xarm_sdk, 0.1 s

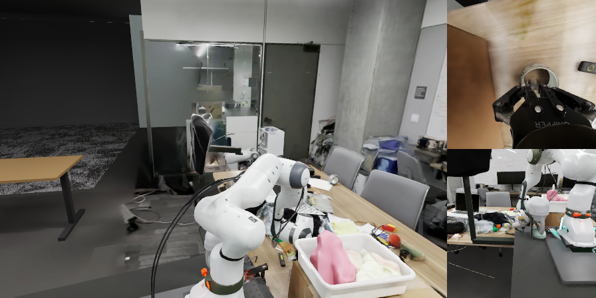R 464 242 32, -8 -11 -99, 15 98 -12, 17. Camera -202 -659 1029, 26 92 -28, 96 -27 0
arm.set_servo_cartesian([464.1, 242.0, 32.0, -173.3, -3.7, 170.7])
arm.set_gripper_position(165)

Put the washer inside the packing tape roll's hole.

arm.set_servo_cartesian([465.2, 243.8, 27.4, -173.7, -4.0, 170.2])
arm.set_gripper_position(284)
